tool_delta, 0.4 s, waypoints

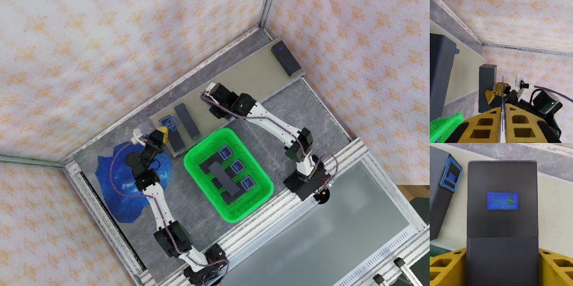R 20 1249 328, -32 91 27, 65 0 76, 55. L -200 1197 208, 49 11 86, -4 -99 15, 1. Camera 1424, 0 99 13, 100 0 0

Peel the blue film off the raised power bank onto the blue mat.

R497551478499506503458 L515501447506514503499
